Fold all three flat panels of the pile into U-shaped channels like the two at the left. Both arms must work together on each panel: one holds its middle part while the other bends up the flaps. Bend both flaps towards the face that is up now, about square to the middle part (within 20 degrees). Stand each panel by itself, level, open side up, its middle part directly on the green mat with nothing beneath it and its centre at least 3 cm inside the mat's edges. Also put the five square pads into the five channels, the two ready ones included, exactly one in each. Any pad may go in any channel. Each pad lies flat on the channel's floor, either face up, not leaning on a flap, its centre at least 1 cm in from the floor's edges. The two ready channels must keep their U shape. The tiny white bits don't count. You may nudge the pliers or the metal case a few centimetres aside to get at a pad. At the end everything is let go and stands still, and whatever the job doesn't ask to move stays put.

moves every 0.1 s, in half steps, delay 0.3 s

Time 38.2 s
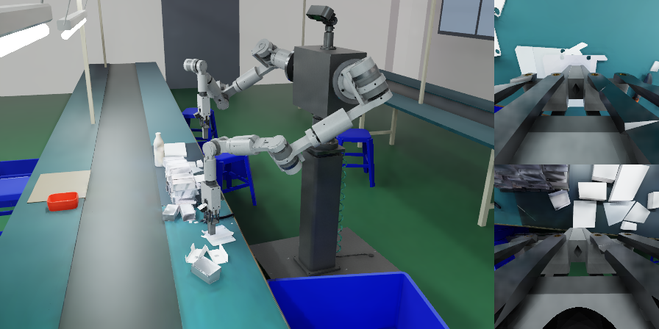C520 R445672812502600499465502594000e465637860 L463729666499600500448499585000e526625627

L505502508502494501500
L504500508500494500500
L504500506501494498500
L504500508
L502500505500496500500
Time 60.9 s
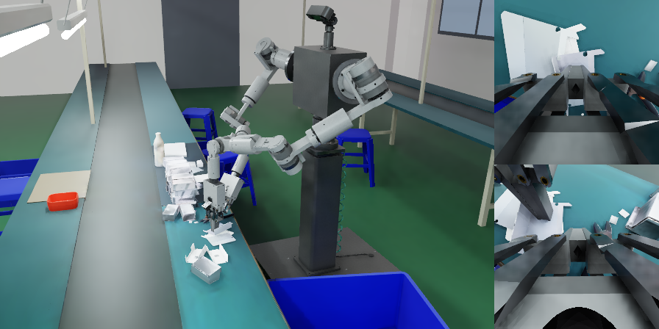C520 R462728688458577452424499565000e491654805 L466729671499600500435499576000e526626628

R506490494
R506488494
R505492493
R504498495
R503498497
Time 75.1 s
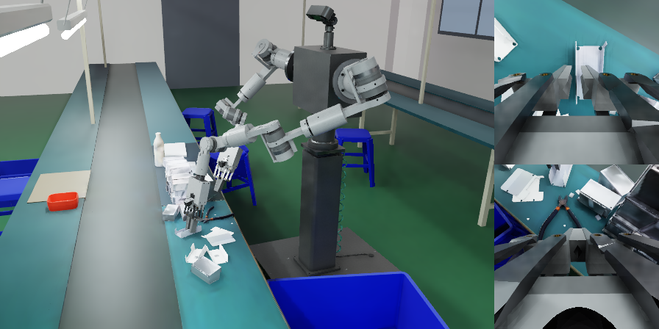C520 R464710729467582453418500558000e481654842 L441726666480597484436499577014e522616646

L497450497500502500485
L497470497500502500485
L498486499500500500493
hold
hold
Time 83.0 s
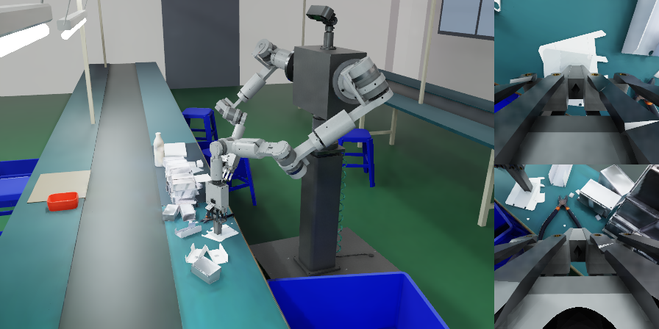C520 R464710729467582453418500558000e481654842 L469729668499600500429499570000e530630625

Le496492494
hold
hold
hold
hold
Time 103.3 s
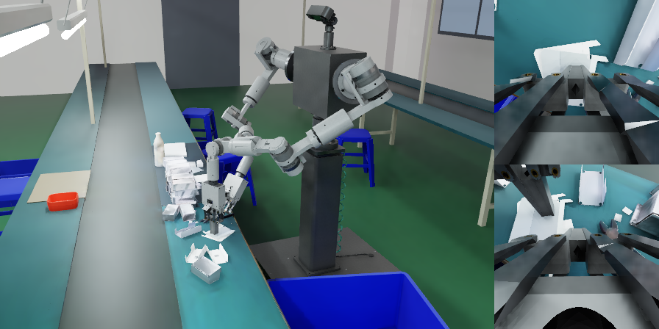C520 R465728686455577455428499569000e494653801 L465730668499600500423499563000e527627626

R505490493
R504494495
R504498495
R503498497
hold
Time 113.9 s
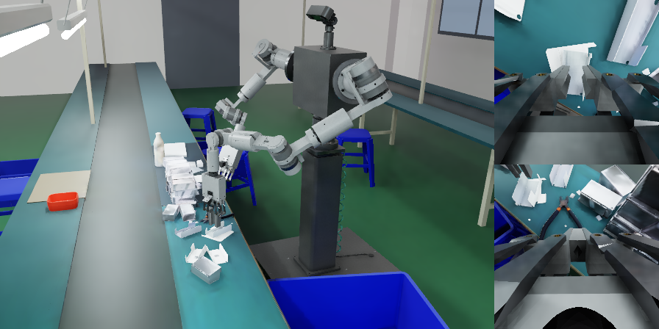C520 R464710728467582453418501558000e481654842 L466720667500600500422499563019e526625622

L524504492477514515500e517524493
L531502496476516519500e521528495
L530496506482514521500e522526493
L521496507488508515500e515518495
L508498503496504505500e504506499
hold
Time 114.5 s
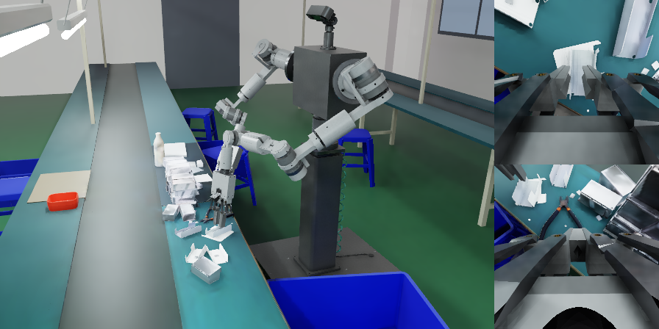C520 R465710728467582453418501558000e481654842 L471720667486598486428500569019e529628621

hold
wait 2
L500502500500500500509
L497504501500500500509
L496504501500500500507
hold
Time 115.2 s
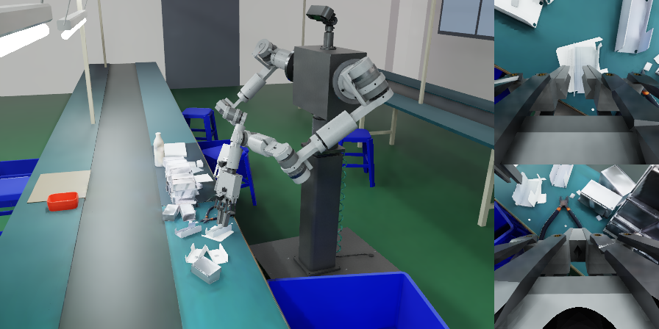C520 R465710728467582453418501558000e481654842 L473720667482597483430500571020e531630621

hold
L500502500
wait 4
L500514500e501502504
L500536500e504506508
L500538500e504506508
L502518501e501502504
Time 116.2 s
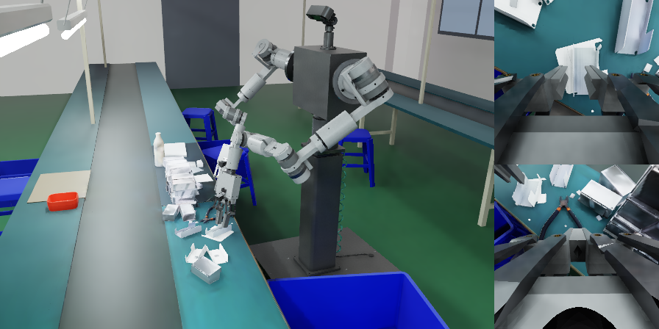C520 R465710728467582453418501558000e481654842 L472721667481597483430499571026e531631621

L500504500
hold
hold
hold
L500500500500498500473
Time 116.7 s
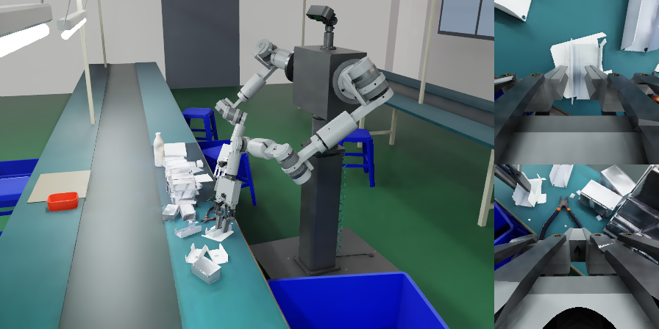C520 R465710728467582453418501558000e481654842 L472726667481597483430499571026e531631622

L500500500500498500473
L500500500500500500484
hold
hold
hold
hold
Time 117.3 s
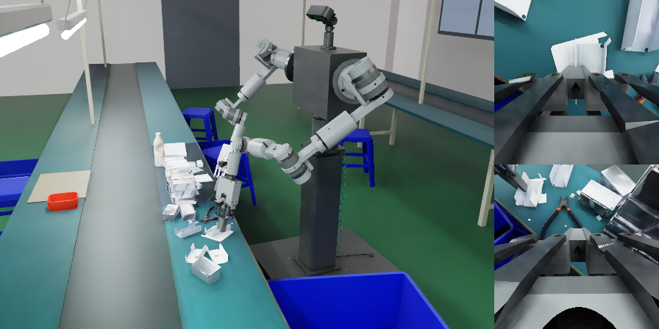C520 R465710728467582453418501558000e481654842 L472727667481597482430499571000e531631622

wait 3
L500484500
L500466500
L500460500
L500460500
L498478499
L498496499
hold
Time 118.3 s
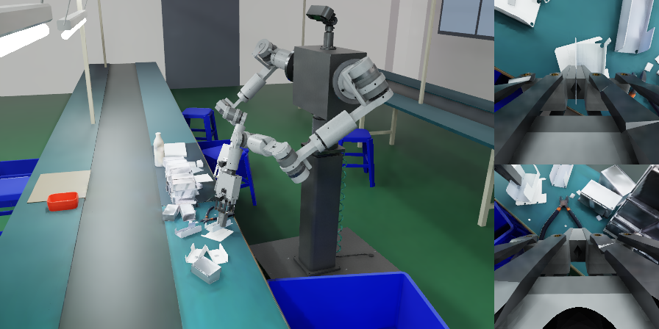C520 R465710728467582453418501558000e481654842 L473720668481597482430500571001e530630621

hold
L497502497500502500499e500500500
L484508492501508498499e499498497
L469514485501512496499e496494499
L456518475501516496499e493492495
L444518467501520498499e493490495
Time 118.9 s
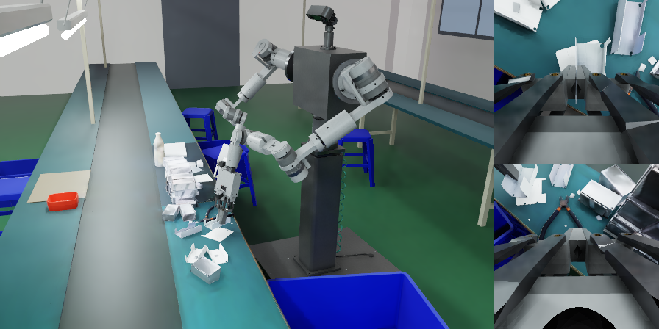C520 R465710728467582453418501558000e481654842 L472719667481597483431500573001e529628620

L436518460501522498499e491488495
L432518454503524499499e491486495
L429514449502524501499e493488491
L431510445501522503499e492488493
L436506447501518504499e494488494
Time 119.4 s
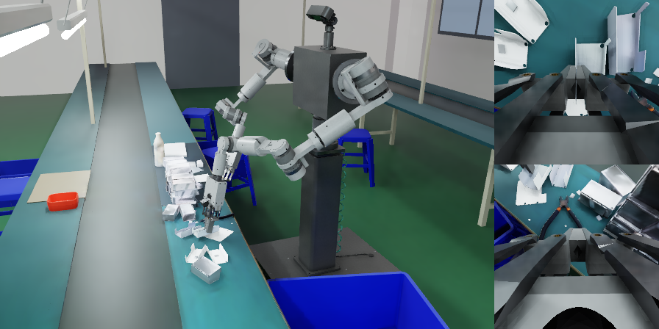C520 R465710728467582453418501558000e481654842 L458724659481597487447501585001e528626619

L447504451500516506499e494490494
L460500462499512504499e496492494
L477500477499506502499e497496501
L490500492e500498500
hold
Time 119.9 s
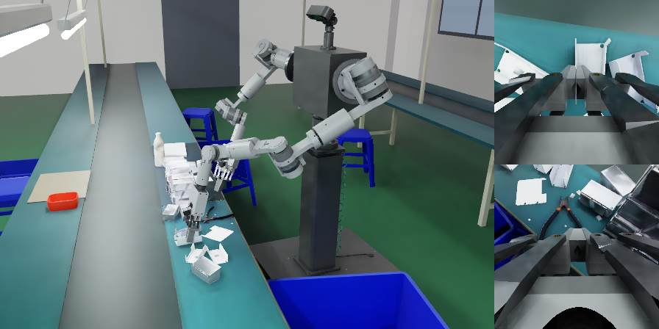C520 R465710728467582453418501558000e481654842 L441726645476597491465500594001e526623617

hold
hold
hold
L500500500500500500515
L498498499500500500515
L500500500500500500513
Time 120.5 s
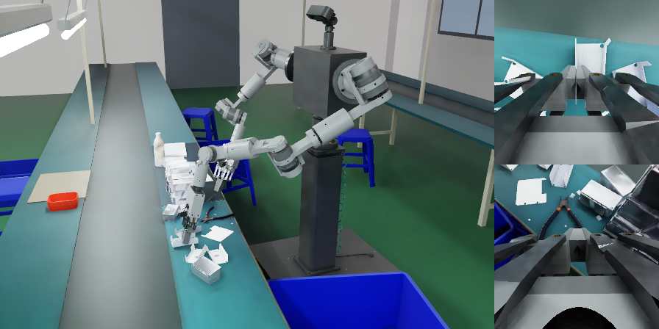C520 R465710728467582453418501558000e481654842 L439726643475597492466499594001e526623617

hold
hold
hold
hold
hold
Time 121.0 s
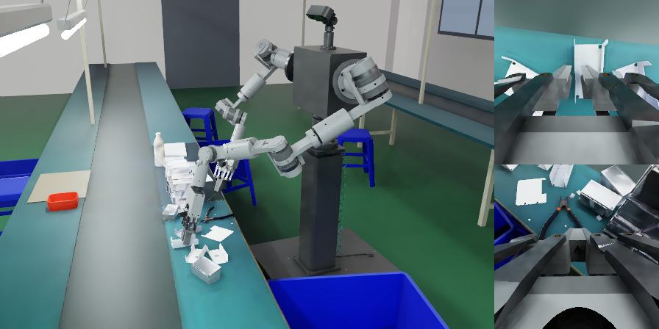C520 R465710728467582453418501558000e481654842 L439726643475597492466499594014e526622616

hold
L500470500
L500440500
L499450497500500500485
L499470497500500500485
L498486499500500500493
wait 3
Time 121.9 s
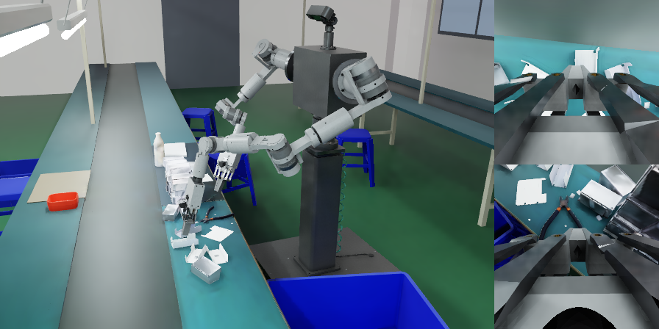C520 R465710728467582453418501558000e481654842 L439716643475597492467500594000e525619612

L502490501e501502498
L502470501e503504497
L500468500e503504497
L498484499e500500500
hold
hold
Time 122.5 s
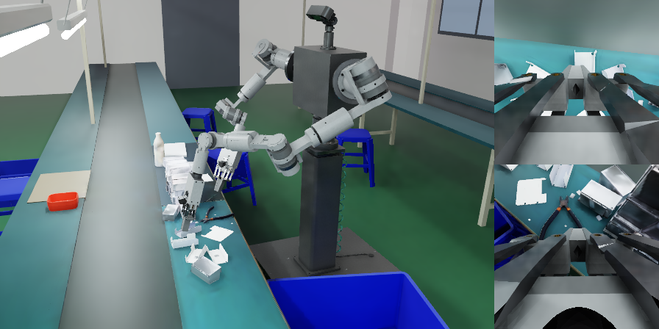C520 R465710728467582453418501558000e481654842 L439712643475597492466499594000e525619612

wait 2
L506506506501496498500e501502504
L521518518506484496500e500506511
L538530535512470491500e503512516
L555542548513460488500e504516525
L566546558514454486500e506518530
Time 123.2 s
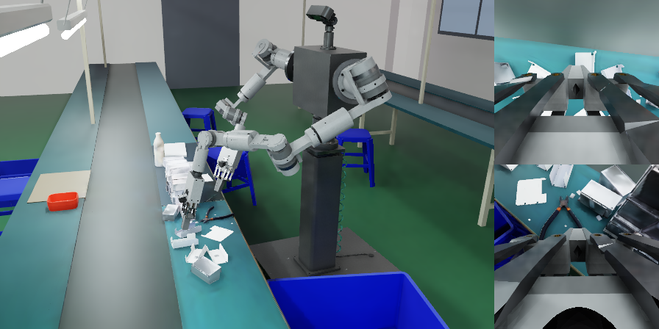C520 R465710728467582453418501558000e481654842 L440712644476597492463498593000e525620613

L572546560512452483500e506518532
L571542558511452483500e506516532
L562534552510458484500e508516526
L549526541507468488500e508514520
L532516524503480492500e504508512
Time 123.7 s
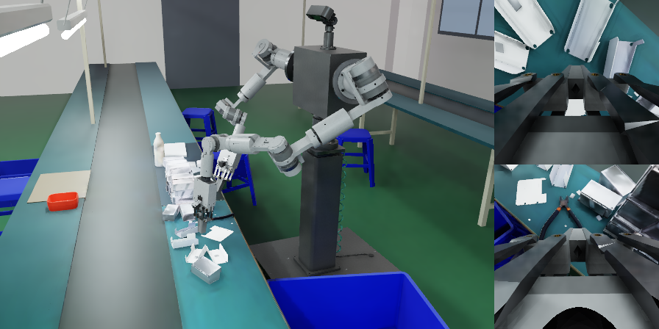C520 R465710728467582453418501558000e481654842 L456723657491600498427495569000e526624619

L512506509501494498500e501502503
hold
hold
hold
hold
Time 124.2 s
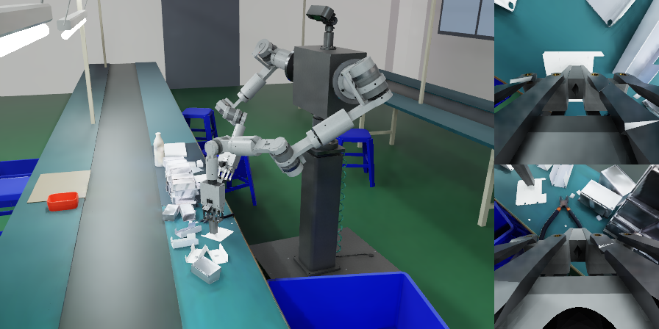C520 R465710728467582453418501558000e481654842 L465728665499600501415499552000e527626624

hold
L500502500
L501504498
L503504499
L501504498
L499504497
L500504500
L500504500
L500504500
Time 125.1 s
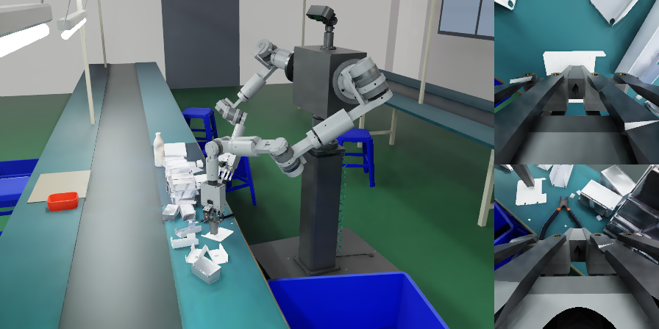C520 R465710728467582453418501558000e481654842 L465728665499600501415499552000e527626624

L500504500
L500504500
hold
hold
hold
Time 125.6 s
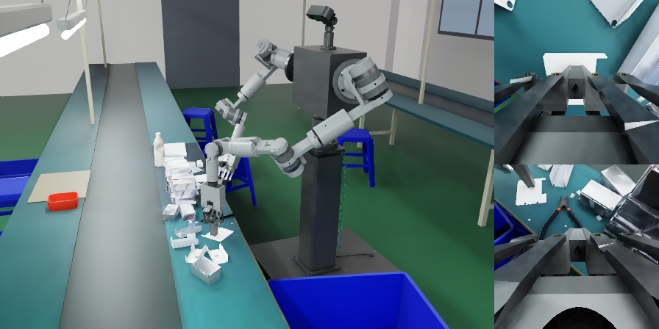C520 R465710728467582453418501558000e481654842 L465729664499600501414499552000e528627624

hold
L500504500
L500504500
hold
hold
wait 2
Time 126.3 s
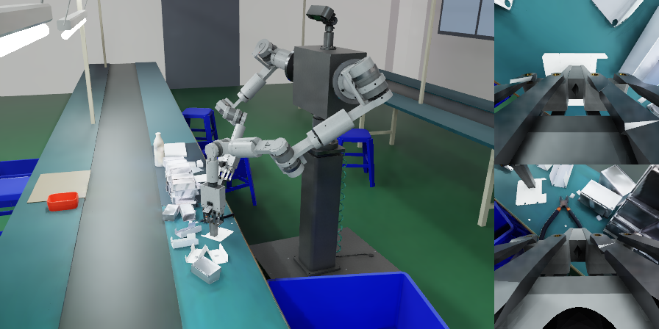C520 R465710728467582453418501558000e481654842 L465730664499600501414499552000e528627624

hold
hold
L500502500
L500504500
L500504500
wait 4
R499502491e501502492
R500510470e505504474
R506518443496502499500e510508455
R511524417494502498500e515508435
R517530400494502498500e521506418
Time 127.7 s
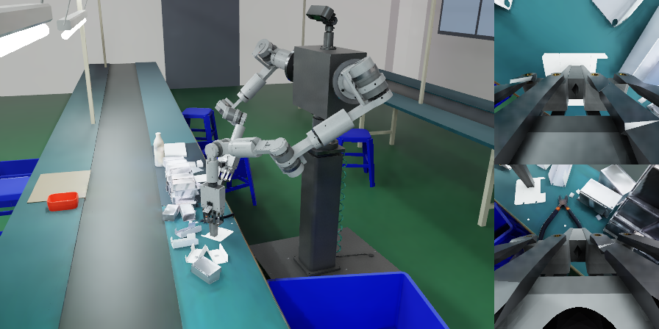C520 R464711727468582453419501558000e482655840 L465730664499600500414499552000e528627624

R526532386e527504403
R535532379496498499500e533498397
R543528375496496501500e537494397
R550526380497494503500e541488398
R555522388496494505500e545484406
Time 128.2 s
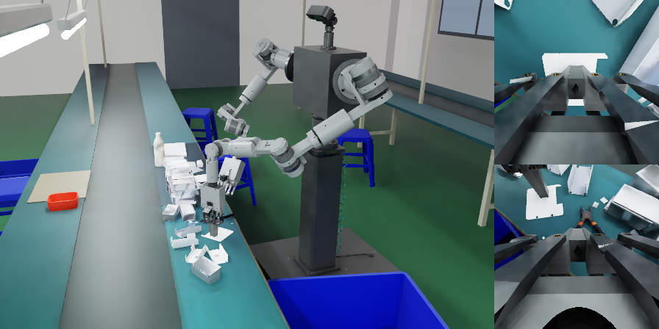C520 R469719702468581451420505559000e487656820 L465730664499600500414499552000e528627624

R553518402495494507500e545482416
R550512416497492508500e542480426
R543506435500492506500e537480439
R534504453501494504500e528484457
R521502471e518490475
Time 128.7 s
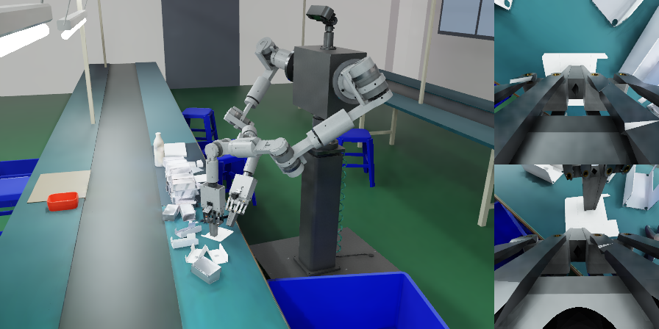C520 R481726673467578447417503555000e498653796 L465730664499600500414499552000e528627624

R509498488e507498492
hold
hold
hold
hold
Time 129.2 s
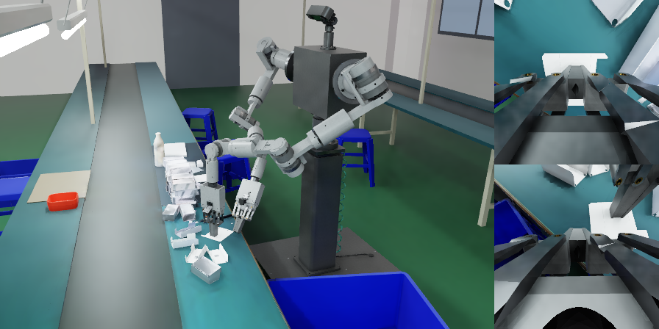C520 R487727665467577446415501552000e503650787 L465730664499600500414499552000e528627624

R499502502
R497502503
R495502502
R495502502
R497502503
R497502503
R497502501
R496502501
R495502502
R497502503
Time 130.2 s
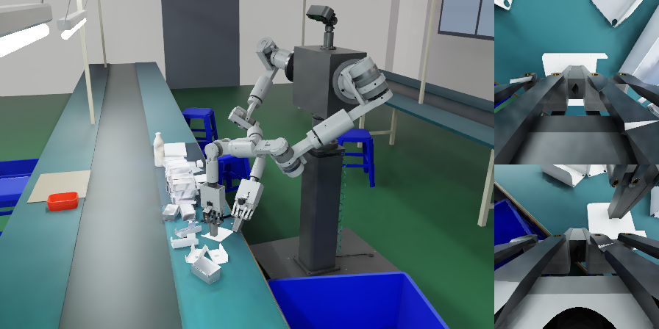C520 R486727665467577445415501552000e503650787 L465730664499600500415499552000e528627624

R497502503
R497502503
R497502501
R500504500
R502504501
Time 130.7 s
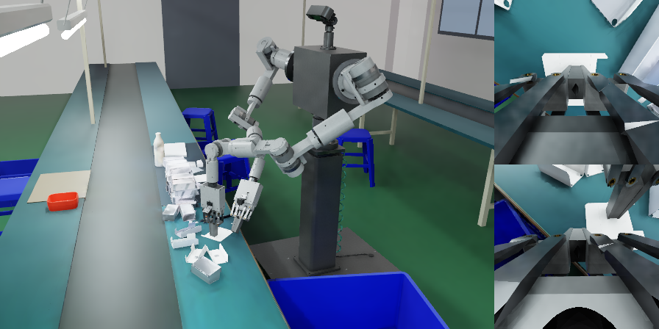C520 R485727665467577445415501552000e502650788 L465730664499600500415499552000e528627624

R500504500
hold
R500502500
R502502501
hold
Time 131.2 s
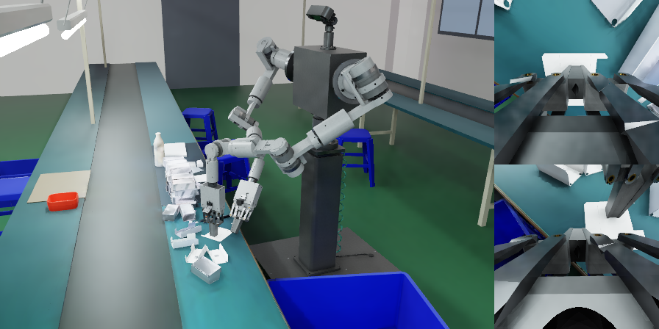C520 R485728666467577445415501553000e502650788 L465730664499600500415499552000e528627624

hold
hold
R500502500
R500504500
hold
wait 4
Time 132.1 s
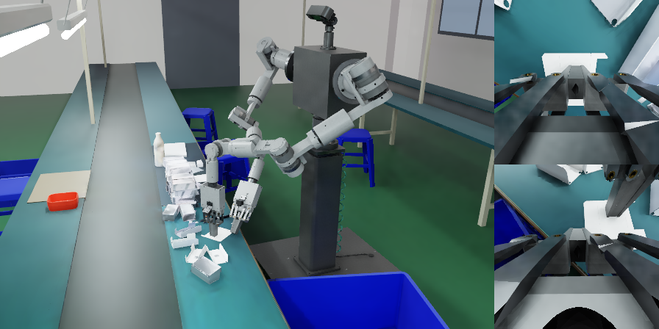C520 R485729666467577445415501553000e502650788 L465730664499600500415499552000e528627624

hold
R494500504
R490498505
R494498504
R494500506
R492500505
R492500504
R494498504
R494496504
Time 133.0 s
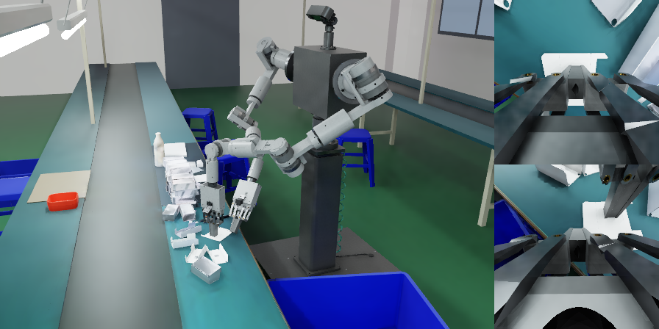C520 R484728666467577445415501552000e501650789 L465730664499600500415499552000e528627624

R494494504
R494494504
R494494504
R494492504
R492492505
